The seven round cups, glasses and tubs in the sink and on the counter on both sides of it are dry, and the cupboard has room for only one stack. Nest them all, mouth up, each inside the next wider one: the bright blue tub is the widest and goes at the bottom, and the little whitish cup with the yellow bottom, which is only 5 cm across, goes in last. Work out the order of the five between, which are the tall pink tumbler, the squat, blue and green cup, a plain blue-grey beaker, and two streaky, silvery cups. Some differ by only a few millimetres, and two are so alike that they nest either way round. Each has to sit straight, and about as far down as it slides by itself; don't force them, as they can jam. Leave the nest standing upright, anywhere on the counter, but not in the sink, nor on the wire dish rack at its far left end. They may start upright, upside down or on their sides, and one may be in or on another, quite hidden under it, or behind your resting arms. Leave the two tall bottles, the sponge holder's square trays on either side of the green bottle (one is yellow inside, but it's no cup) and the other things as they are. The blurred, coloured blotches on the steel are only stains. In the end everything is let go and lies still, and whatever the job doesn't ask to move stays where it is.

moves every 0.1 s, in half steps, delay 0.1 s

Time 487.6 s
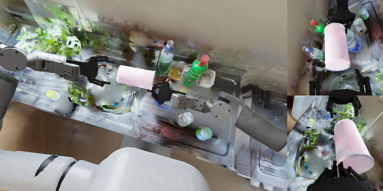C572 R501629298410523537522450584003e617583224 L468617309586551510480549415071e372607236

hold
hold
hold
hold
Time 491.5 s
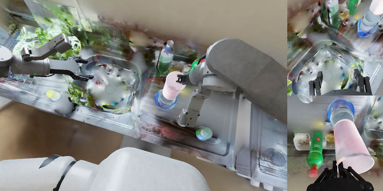C572 R537622301502595530402497518003e589543225 L443628319565570531543500410071e371596226

R500510502
R501520504500496500498
R500528502
R500522500498496500498
R500518500
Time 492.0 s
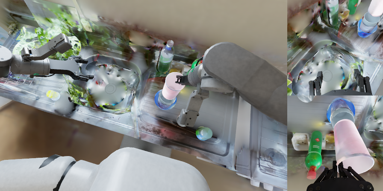C572 R537625301502595531401497515003e589544226 L443628319565570531543500410071e371596226

R502518500
R502520500
R502518500498498500498
R500516498
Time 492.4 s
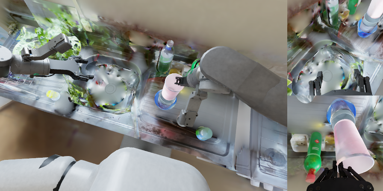C572 R537628302501595531401497514003e590545227 L443628319565570531543500410071e371596226

R500514498
R502514500
R502514500
R500514498
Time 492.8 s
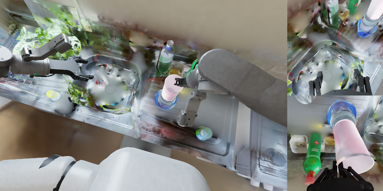C572 R537631302501595530401497514003e590546228 L443628319565570531543500410071e371596226

R500512498
R502510498
R502510500
R500512500
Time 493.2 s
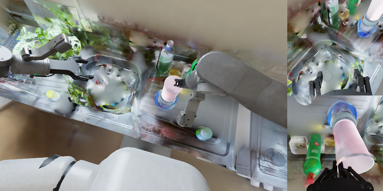C572 R537632301501595530401497514003e590546228 L443628319565570531543500410071e371596226

R500512500
R500512498
R500510498
R500510498
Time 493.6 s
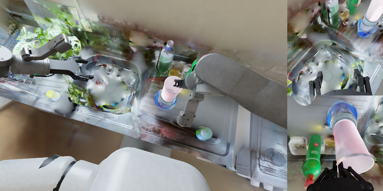C572 R537633302501595530401497514003e590546229 L443628319565570531543500410071e371596226

R502510500
R502512500
R500510498
R500506498
